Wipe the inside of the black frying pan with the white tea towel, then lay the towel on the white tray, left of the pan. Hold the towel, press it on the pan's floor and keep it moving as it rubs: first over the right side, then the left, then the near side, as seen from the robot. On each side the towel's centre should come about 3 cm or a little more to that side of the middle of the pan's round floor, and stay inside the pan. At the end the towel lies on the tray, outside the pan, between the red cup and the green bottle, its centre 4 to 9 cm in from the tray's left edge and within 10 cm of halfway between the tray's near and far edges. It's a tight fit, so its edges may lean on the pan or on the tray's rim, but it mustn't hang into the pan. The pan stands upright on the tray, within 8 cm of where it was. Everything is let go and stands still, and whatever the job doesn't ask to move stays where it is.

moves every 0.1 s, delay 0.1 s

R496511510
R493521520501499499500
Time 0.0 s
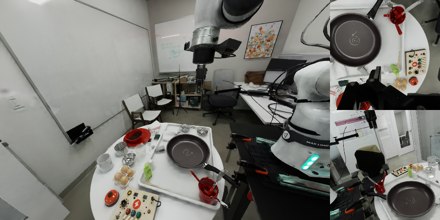C526 R531535355490598486466483407089e649442331

R492524522
R490529529
R489532533502498499500
R488534537503498499500
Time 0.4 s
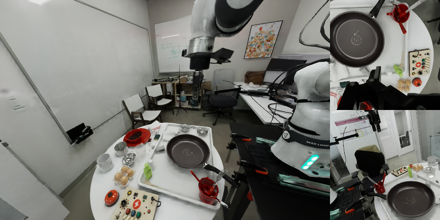C526 R529543361491599486466484407089e643441333

R490526531502498499500
R488526531502498499500
R486526533502498500500
R484529537503498500500
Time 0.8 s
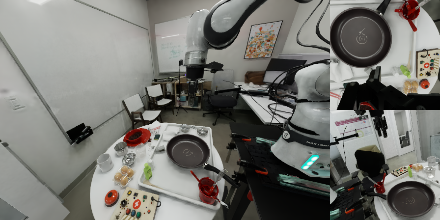C526 R527552368492599487466485407089e634441336

R487523531502498500500
R487525532502497499500
R485527534502497499500
R484530538502497499500
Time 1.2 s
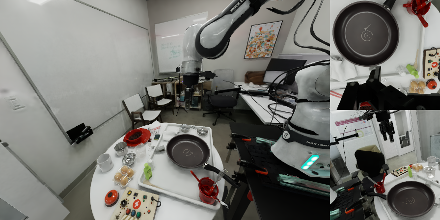C526 R524560376493599488467487407089e625442340

R486524532502498499500
R485526533
R484528534502498500500
R483531537502498500500
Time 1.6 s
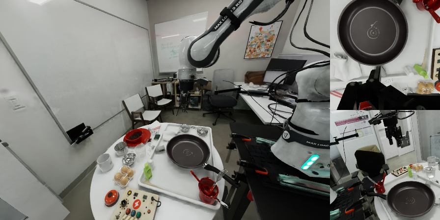C526 R521569384494599490467488406089e616443344

R486525531
R485526531501498500500
R483528532501498500500
R482531535
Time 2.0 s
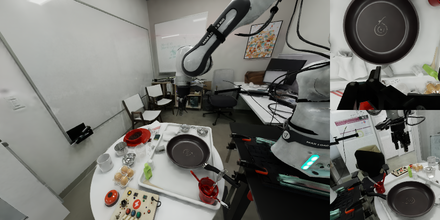C526 R519577392495600492468491406089e607447348

R484525530501498500500
R484527531
R482528532
R481531535501499501500
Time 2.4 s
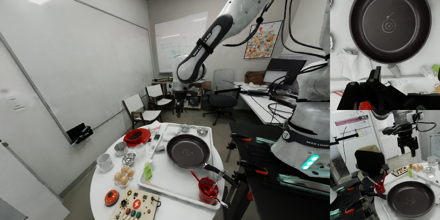C526 R516585400497600493469492405089e599451353

R484526530
R484528531
R483529532501499501500
R481532536
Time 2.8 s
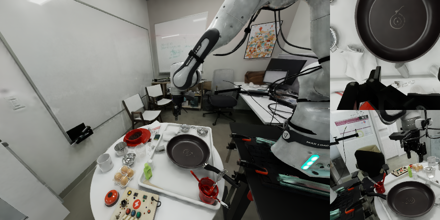C526 R513594408497600494469494405089e591457357

R483526530501498501500
R483528531
R482530532501498501500
R481533535
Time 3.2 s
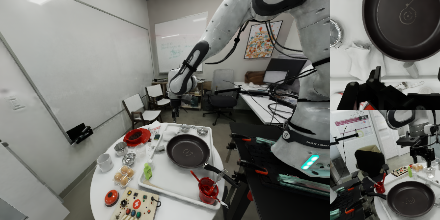C526 R511602415498600496470495405089e584464362

R483527529
R483530529500499501500
R482532530501499501500
R481535532
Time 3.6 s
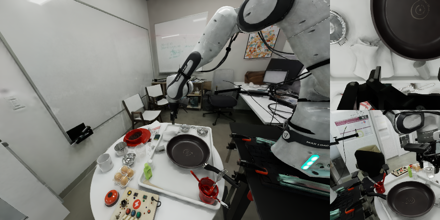C526 R508611423499600497470497405089e579472367

R483529527
R484532528501498501500
R483534528
R482538530
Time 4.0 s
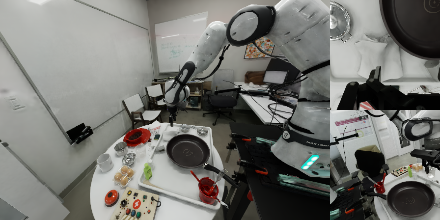C526 R505620430500600498471498404089e574481371

R484531525
R485534525501499501500
R485533523
R485533522501498501500
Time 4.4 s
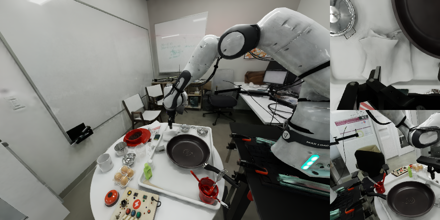C526 R503630436501600499471499404089e571491375

R486530520
R489521516
R490517514
R491514512
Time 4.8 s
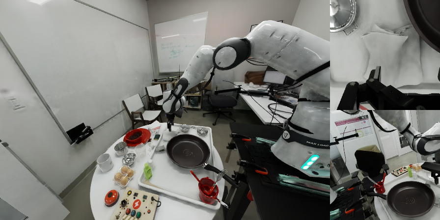C526 R501638439501600500471500404089e568499377

R492512511
R493512510
R493511509
R494510508
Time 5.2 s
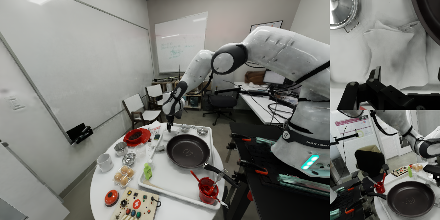C526 R501641441501600500471501404089e568503379

R494510508
R494510507
R495507506
R495504505
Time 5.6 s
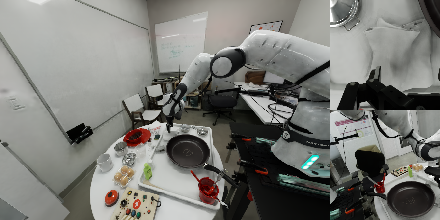C526 R500644442501600501471501404089e567506379

R495501504
R496500503
R496499502
R497500502
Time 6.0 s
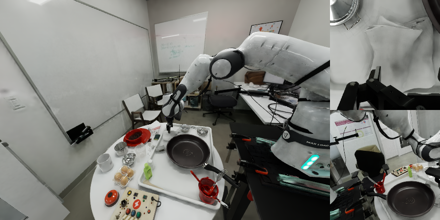C526 R499645443500600501472501404089e567507380

R498500501
hold
hold
hold
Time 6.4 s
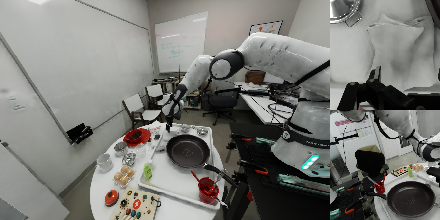C526 R499645444500600500473500404089e568508380

hold
hold
hold
hold
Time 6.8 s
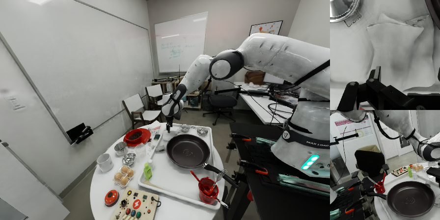C526 R499645443500600499473499404089e568508380

hold
R501507499500501500500
R502513498500502500500
R503522498501503500500
R502527499501503500500
R500522501502503500500
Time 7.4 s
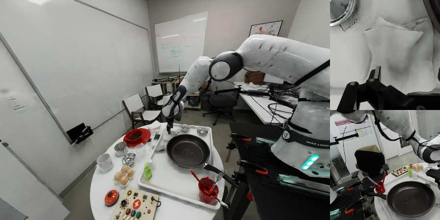C526 R501649442501600498472498404089e567510381

R497521503502503501500
R495518505503503501500
R494516506503503502500
R495515506503503502500
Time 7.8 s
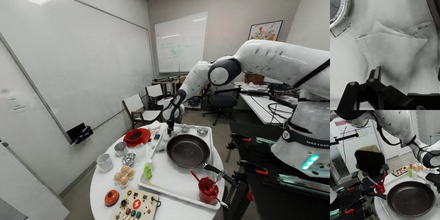C526 R501655441502600497472498404089e567515381

R495511506503503502500
R496510506503503502500
R496510505503503502500
R496511505503503502500
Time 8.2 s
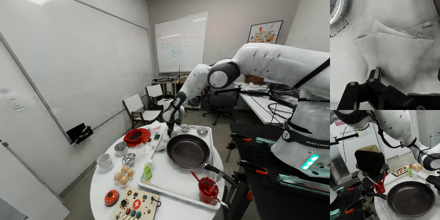C526 R501657441501600498472498404089e567518381

R496511504503503501500
R496510504502503501500
R496509504502503501500
R497506504502503501460
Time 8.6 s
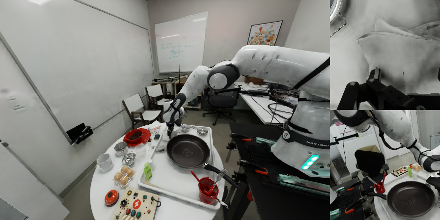C526 R500659442501600498472498404089e567520381

R497504503502503501460
R498504502502503501460
R500506501502503501460
R501506500502503501460
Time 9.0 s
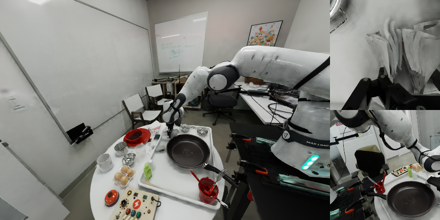C526 R499659442501600498471499404057e567520381

R501506500502503501460
R501506500502502500460
R501506500502502500460
R501506500
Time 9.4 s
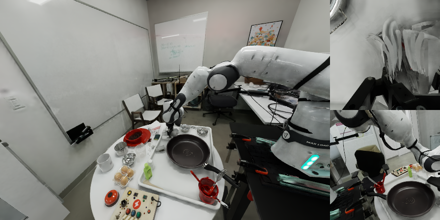C526 R499659442500600499470499404057e567520381

R501506500
R501506500
R501506500
R501506500
R501506500
R501506500
R502506500
R502506500
R501506500
R502506500
R502506500
R502492499
R503478498
R504456497
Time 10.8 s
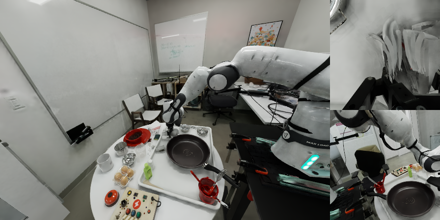C526 R499659443500600499470499405057e567518381

R505435495
R510420489
R516412482
R520432481
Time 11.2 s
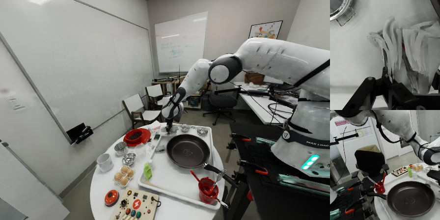C526 R497644443498600500469499405057e568508380

R533443468
R544451458500500497490
R549463452501500497490
R549470451
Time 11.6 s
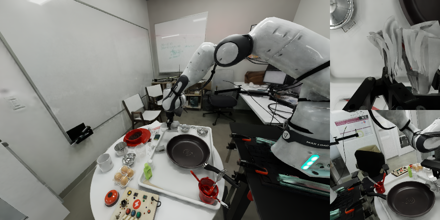C526 R503632435498600498470498405057e570492376

R547476451
R545480453
R544482454
R542483455
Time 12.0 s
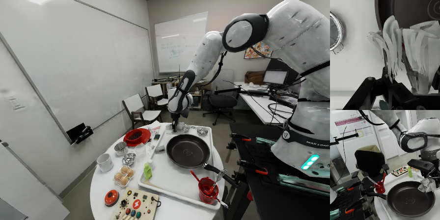C526 R513630422500600499470499404057e573481371

R541487455
R539490455
R537493456
R531504462
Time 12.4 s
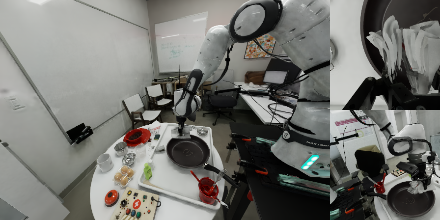C526 R523631410501600499471500404057e575476367

R526514468
R522521474
R515515483
R509517490
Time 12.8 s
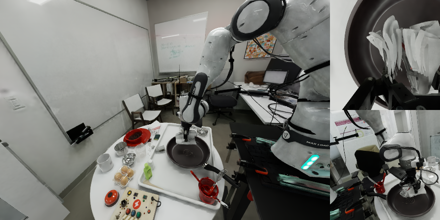C526 R530638402501600499470500404056e574477366

R504517496
R502517499
R500517500
R498512501
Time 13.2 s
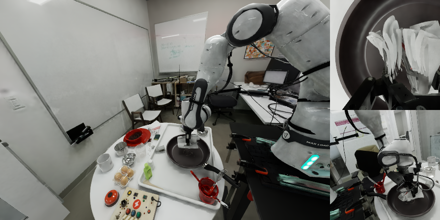C526 R532644400501600500470500405056e572481368

R497510502
R496507502
R496506502
R496506502
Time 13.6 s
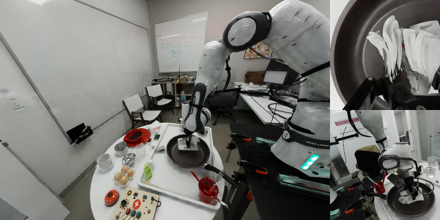C526 R532648400501600500470500405056e570484369

R496506502
R496506502
R497503502
R497500502
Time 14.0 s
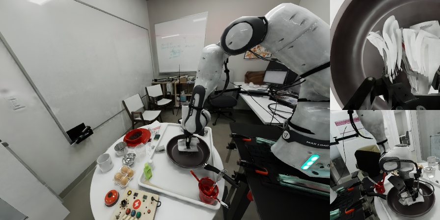C526 R532651400501600500470500405056e570486370

R497498502
R496496502
R497496502
R498496501
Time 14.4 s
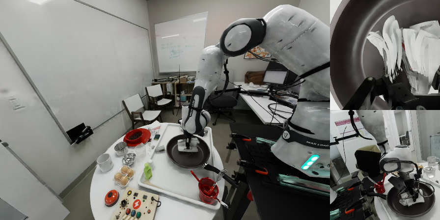C526 R531651401501600500470500405056e569487370

R499496500
R500497500
R501497499
R501497499
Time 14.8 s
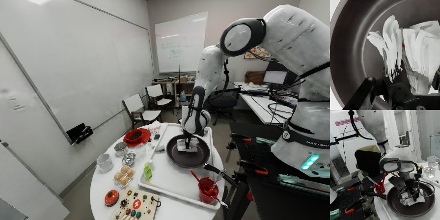C526 R531651401500600500469500405056e569487370

R501497499
R501497499
R501497499
R501497499
R502498499
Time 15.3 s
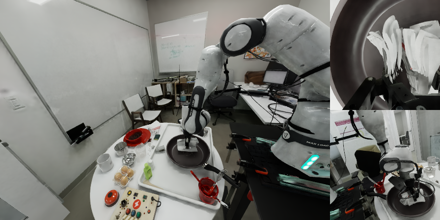C526 R530651401500600501469500405056e569487370

R502498498
R502499498
R502499499
hold
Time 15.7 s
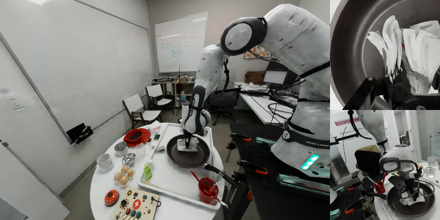C526 R531650401500600500469500405056e570486370

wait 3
R490507510
R480515519499500499490
R479517520
R490526514
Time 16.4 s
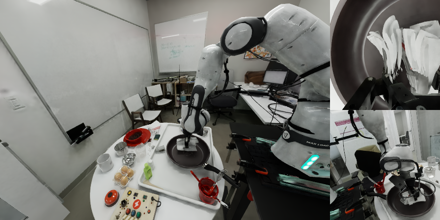C526 R528650403499600500469500405056e570487371

R505534507
R520533498
R527528494
R525521493
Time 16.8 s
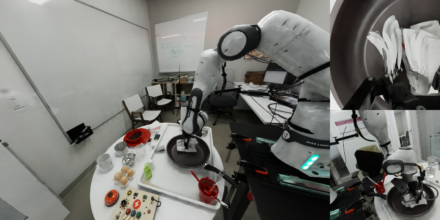C526 R532656403501600499467499406056e569491373

R523515492
R512512501501497501490
R505512508500497500490
R490512514499497500490
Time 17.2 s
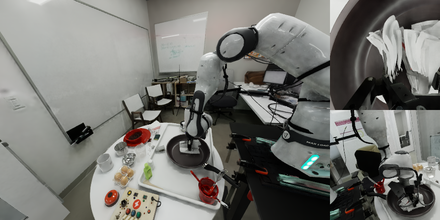C526 R535657402500600500467500406056e569492375

R475513518499497499490
R469515513499497499490
R468517507500497499490
R485520501500497498490
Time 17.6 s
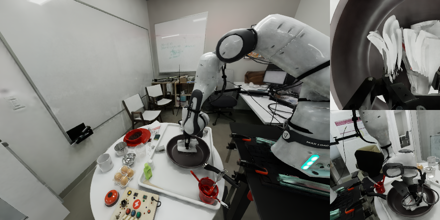C526 R528657405498600499467498405056e569493375

R501521496501497498490
R518522493500498497490
R530521490
R536522487
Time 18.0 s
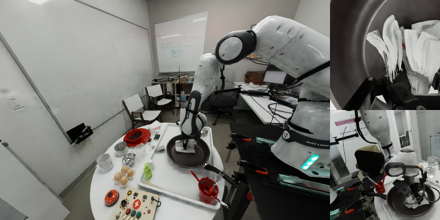C526 R528658405498600500468499405056e568494375

R539521485500499497490
R530519492499498497490
R521518500498498497490
R503517507498498497490
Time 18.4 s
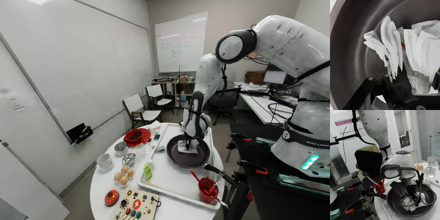C526 R532658404498600501467500406056e569493375

R488516512498497497490
R480516509498497497490
R475516506499497497490
R478518489500497497490
